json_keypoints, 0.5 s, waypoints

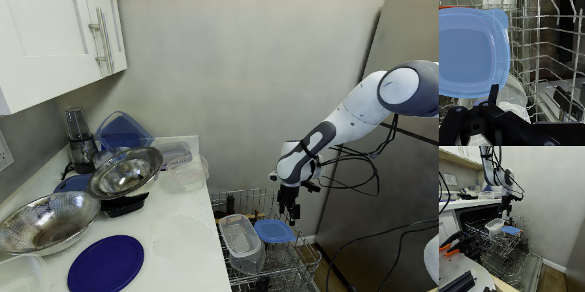R 500 41 -108, -18 4 -98, -98 12 19, 88. Camera -81 528 551, 87 -27 -42, -29 -96 2
{"arm": {"points": [521.3, 35.6, 10.2, 552.2, 34.4, -117.7, 446.9, 47.2, -97.7]}}

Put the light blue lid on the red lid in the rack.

{"arm": {"points": [522.8, 34.8, 7.5, 553.4, 34.4, -120.5, 448.3, 47.4, -100.2]}}
